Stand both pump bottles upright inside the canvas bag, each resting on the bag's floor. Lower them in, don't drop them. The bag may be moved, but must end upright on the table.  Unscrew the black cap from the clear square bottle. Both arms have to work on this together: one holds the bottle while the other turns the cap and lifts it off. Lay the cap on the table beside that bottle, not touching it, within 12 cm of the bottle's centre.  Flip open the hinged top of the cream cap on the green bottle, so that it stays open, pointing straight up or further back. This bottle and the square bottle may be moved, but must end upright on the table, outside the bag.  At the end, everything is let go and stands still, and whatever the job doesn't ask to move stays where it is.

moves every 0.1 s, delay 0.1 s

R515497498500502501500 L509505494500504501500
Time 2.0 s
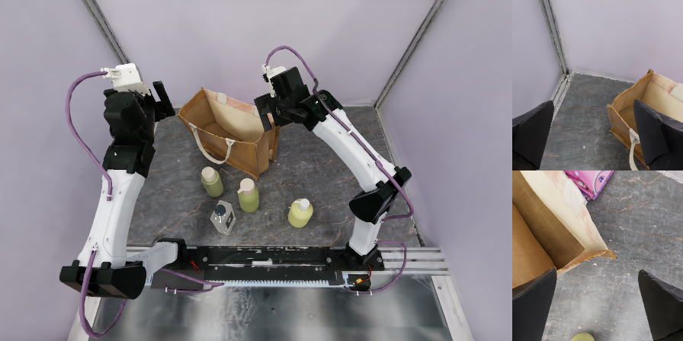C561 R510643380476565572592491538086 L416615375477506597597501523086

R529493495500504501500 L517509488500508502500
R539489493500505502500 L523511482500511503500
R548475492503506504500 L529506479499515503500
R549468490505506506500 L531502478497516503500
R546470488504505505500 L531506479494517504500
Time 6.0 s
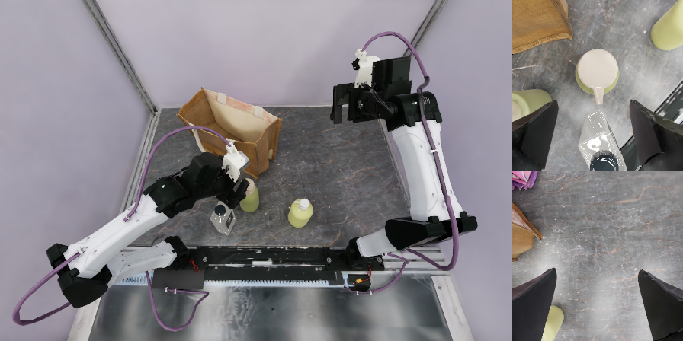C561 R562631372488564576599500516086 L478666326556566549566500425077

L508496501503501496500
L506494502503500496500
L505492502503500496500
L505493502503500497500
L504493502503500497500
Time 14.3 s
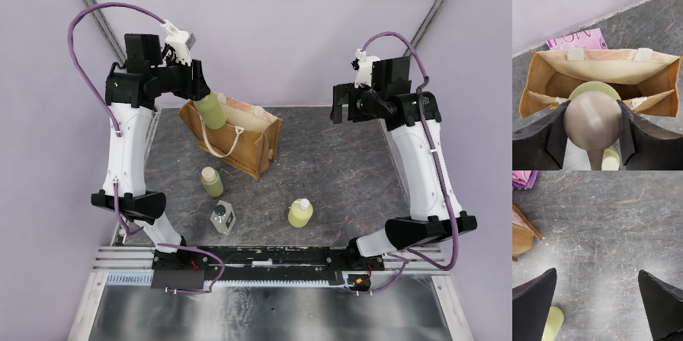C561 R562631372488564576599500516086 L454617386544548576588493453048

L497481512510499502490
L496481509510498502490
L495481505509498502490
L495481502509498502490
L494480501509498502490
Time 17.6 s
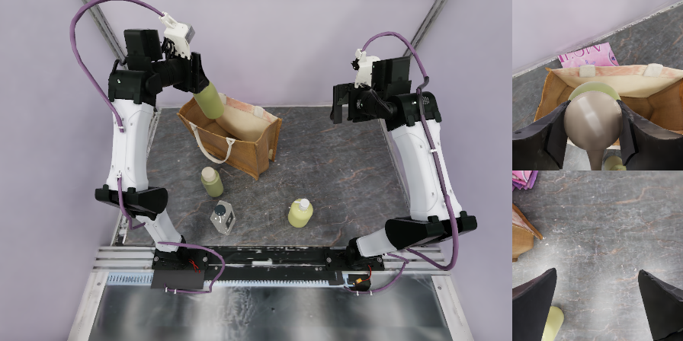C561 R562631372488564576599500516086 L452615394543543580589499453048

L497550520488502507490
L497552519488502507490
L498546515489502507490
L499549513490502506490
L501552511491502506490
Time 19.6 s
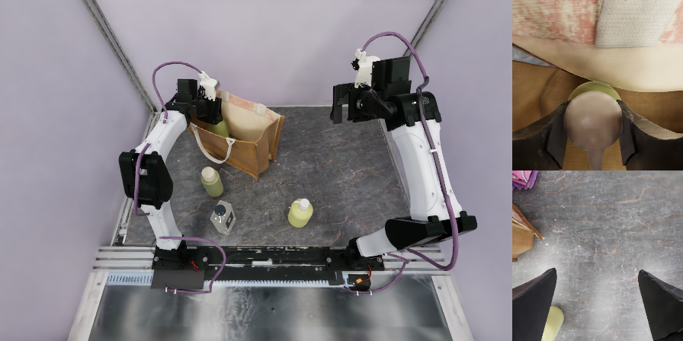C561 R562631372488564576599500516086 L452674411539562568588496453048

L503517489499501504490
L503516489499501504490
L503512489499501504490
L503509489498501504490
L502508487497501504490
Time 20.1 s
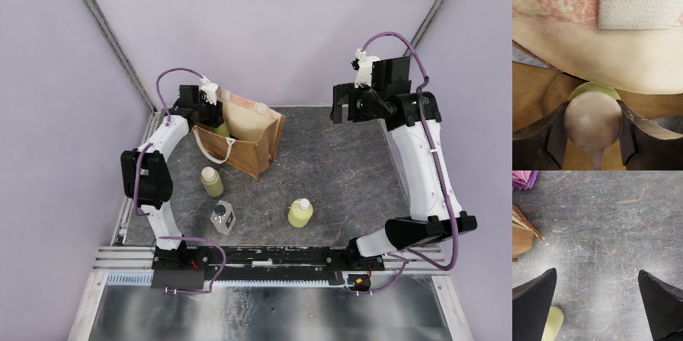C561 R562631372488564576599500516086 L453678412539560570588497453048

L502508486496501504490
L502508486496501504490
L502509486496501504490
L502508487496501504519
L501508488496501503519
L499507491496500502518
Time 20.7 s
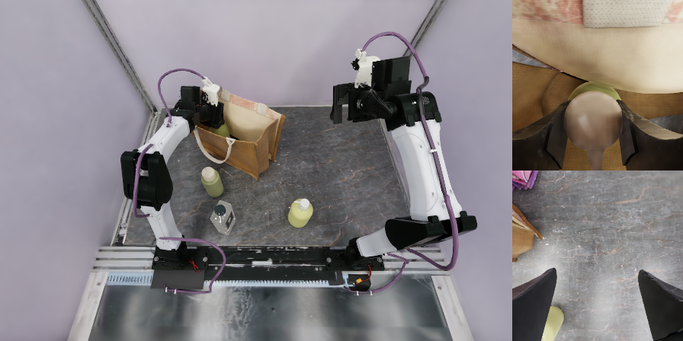C561 R562631372488564576599500516086 L454678411539560570588500452055

L497512492495499502500
L497523493492499502500
L497528494491499502500
L498526494492500501500
L496499490493500501500
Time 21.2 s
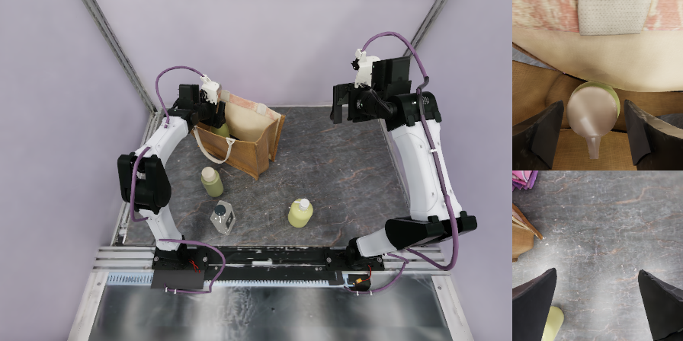C561 R562631372488564576599500516086 L454674410538559572588501452065

L494473487494500501500
L492445481496500500500
L491420479
L491415469
L493435470
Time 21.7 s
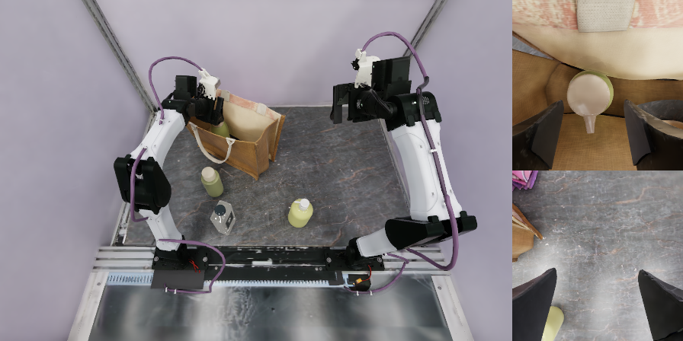C561 R562631372488564576599500516086 L453665405537564567588499452065

L493435465
L501449463500504499500
L509455460500507499500
L514461459501509499500
L524467458502512498500
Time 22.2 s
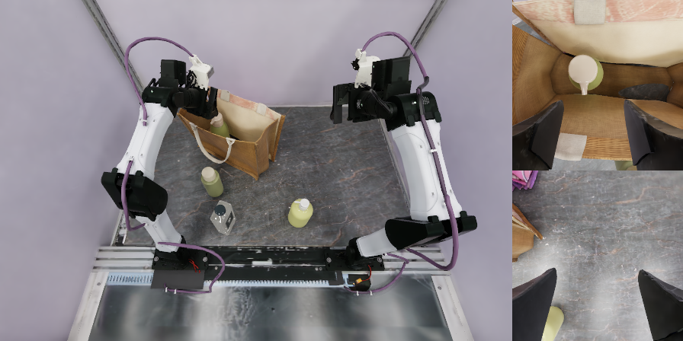C561 R562631372488564576599500516086 L451649395537565566587500451065

L533472459503515497500
L538477459503517497500
L530484466502514497500
L530490466501514497500
L530492466501514497500
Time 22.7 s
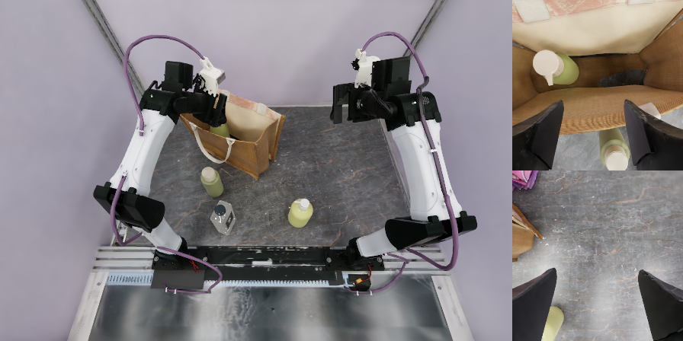C561 R562631372488564576599500516086 L462643382547565560579500438065

L535492462501516497500
L531488467502515497500
L530486467502515496500
L530488466502515497500
L534491461501516497500
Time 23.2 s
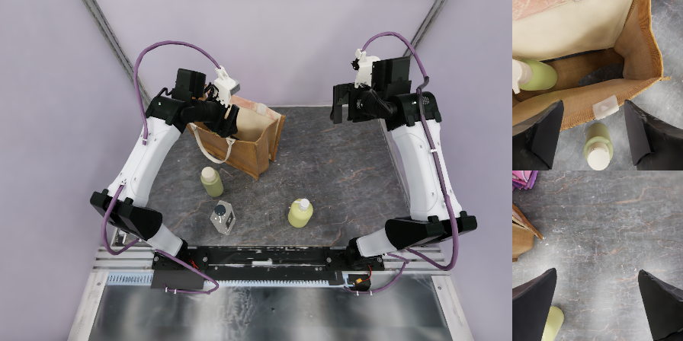C561 R562631372488564576599500516086 L473643372556565552568500427065

L530491465501514497500
L529490466501514496500
L528490466501514496500
L533491462500516497500
L529491467500514497500
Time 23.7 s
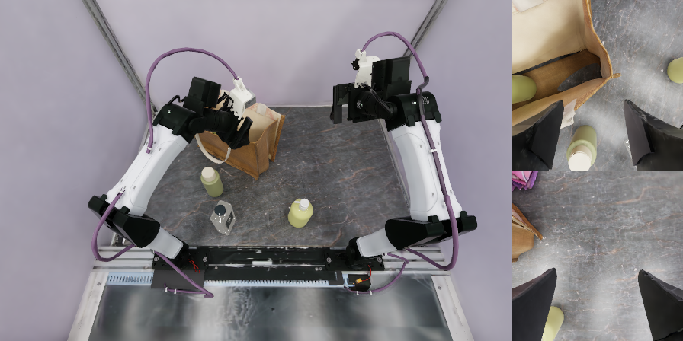C561 R562631372488564576599500516086 L484643360563565542555500417065

L529491466500514496500
L528491466500514496500
L532491462500515496500
L527490467501513496500
L526494468500513497500
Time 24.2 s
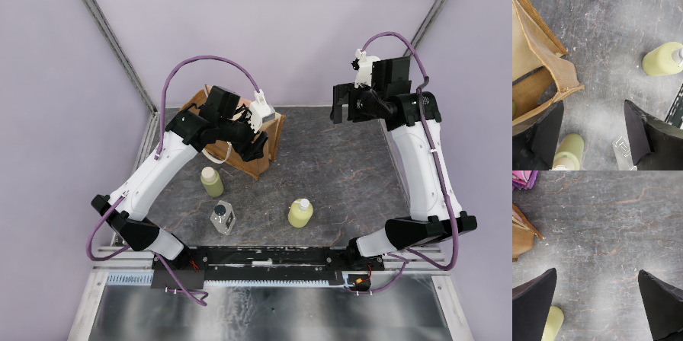C561 R562631372488564576599500516086 L496644348569566530540500408065

L526498468500513498500
L531501464500514498500
L524501472500511498500
L523506476500509498500
L524509480501508498500
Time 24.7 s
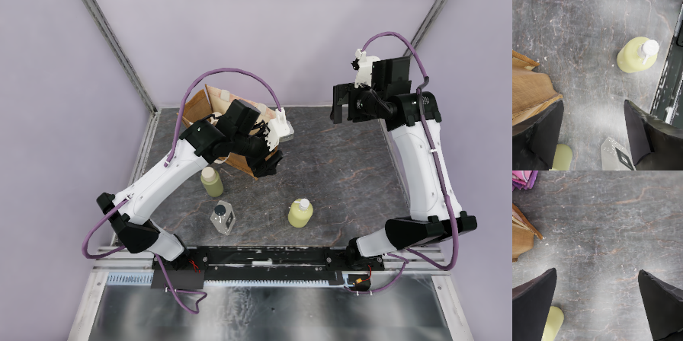C561 R562631372488564576599500516086 L506646336572567518525498403065

L529515476501510499500
L525508481502508498500
L524511485502506498500
L524518489502505500500
L527525486501506501500
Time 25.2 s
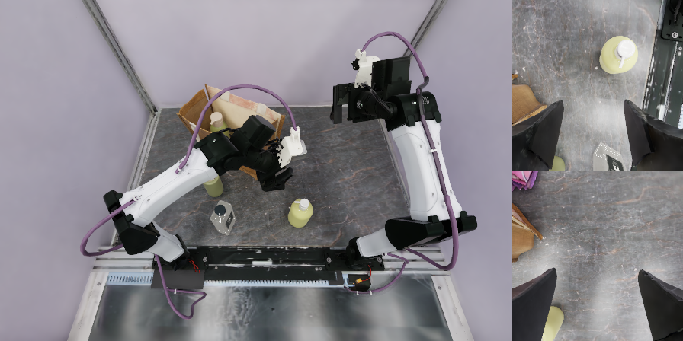C561 R562631372488564576599500516086 L513653327572569509515498401065

L526522486501506501500
L524520490501504500500
L520516494501503500500
L519513494
L518512494501502499500
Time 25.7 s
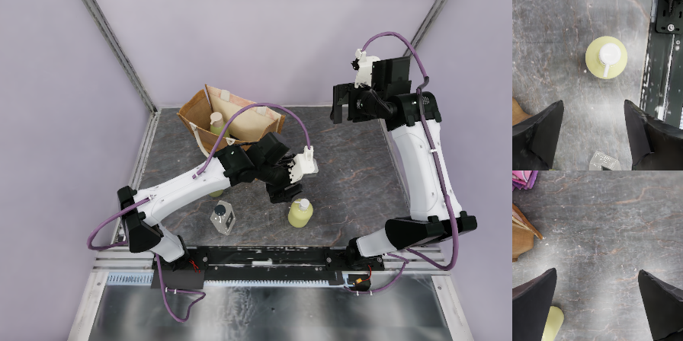C561 R562631372488564576599500516086 L519662320569573504507498400065

L516511495501502499500
L515509497
L513507499500501499500
L512507499
L512506498
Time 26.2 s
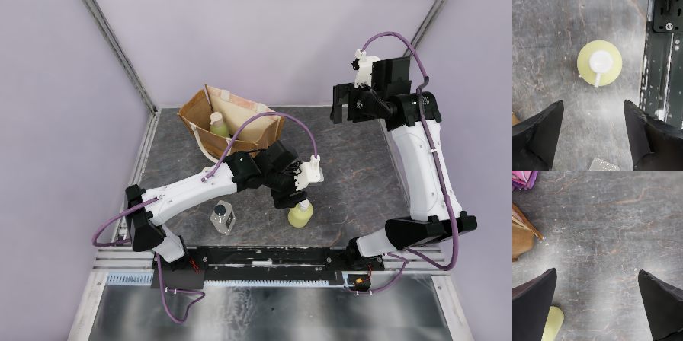C561 R562631372488564576599500516086 L522666318568574502504499400065

L512506497500501499500
L511505497
L509503500
L508502501
L507501502
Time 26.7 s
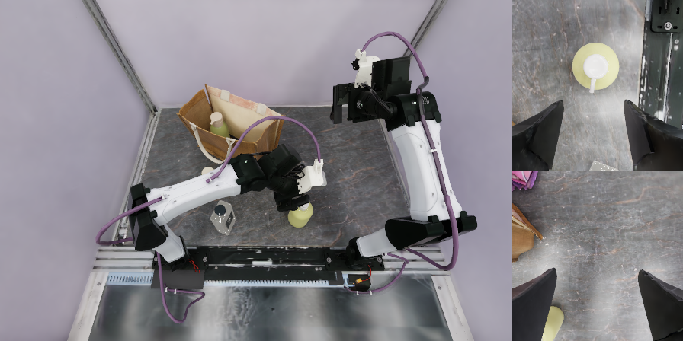C561 R562631372488564576599500516086 L524668316567574501502499400065

L507500502
L507500502
L506500501
L504499501
L503498500
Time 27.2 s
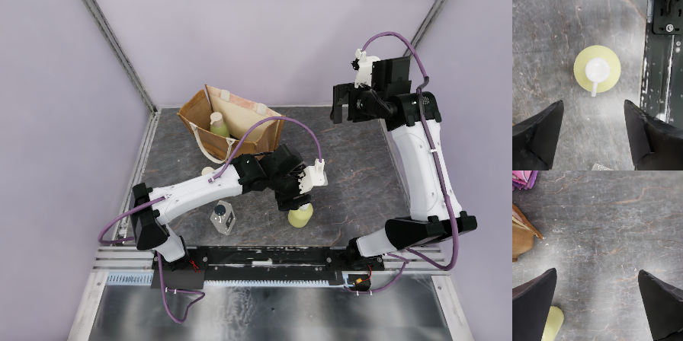C561 R562631372488564576599500516086 L525669317567574501502500400065

L502497500
L501498499
hold
hold
hold
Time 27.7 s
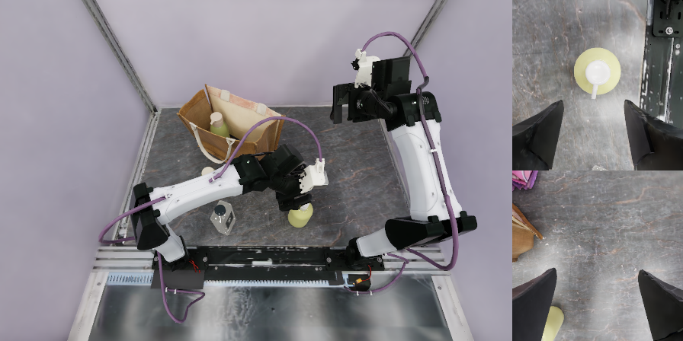C561 R562631372488564576599500516086 L526669317568573501503499400065

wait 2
L507510499
L514521498
L513522499
L513530499
L512527501
L513524501
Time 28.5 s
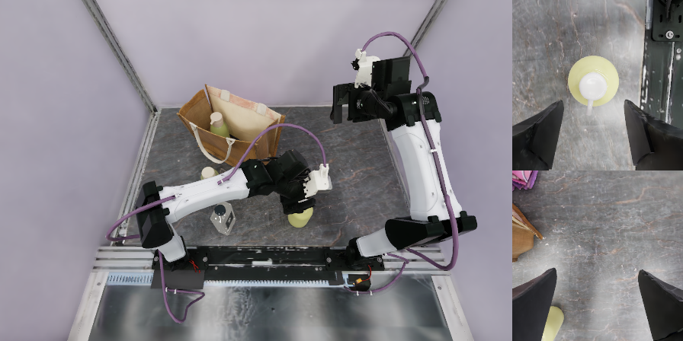C561 R562631372488564576599500516086 L530674316568573500502499400065

L510520501
L508518502
L506515503
L506514503
L504514501
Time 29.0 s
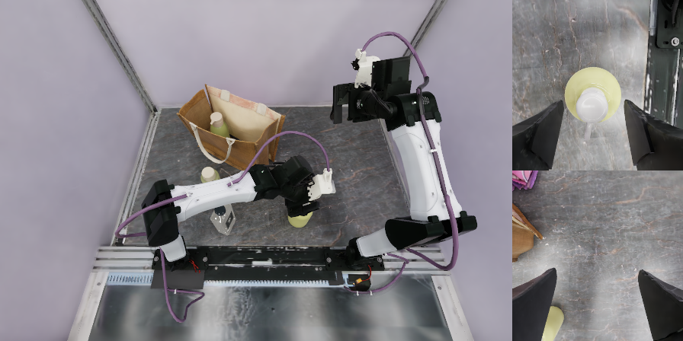C561 R562631372488564576599500516086 L534680316569573500502499400065

L503515501
L502515501
L503515502
L502514501
L500512501
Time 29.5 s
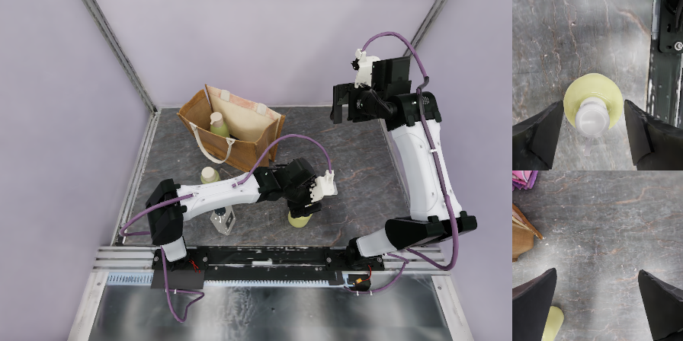C561 R562631372488564576599500516086 L536683316569572501502499400065

L498509501
L497508501
L497507501
L497507501500499502460
L497507501500499502460
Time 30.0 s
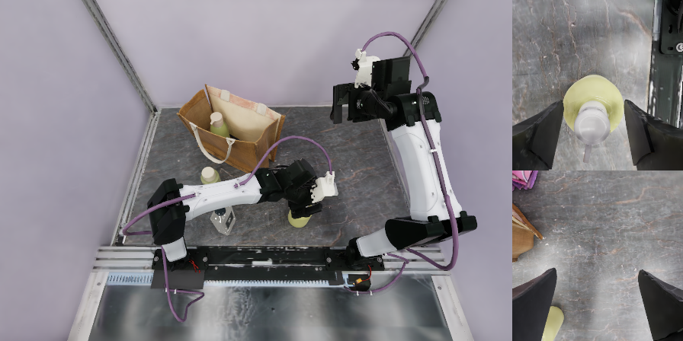C561 R562631372488564576599500516086 L536684316569572501502499400060

L498504501500500501460
L496507499499500503470
L496507498499500503471
L496507499499500503471
L496507499499500503471
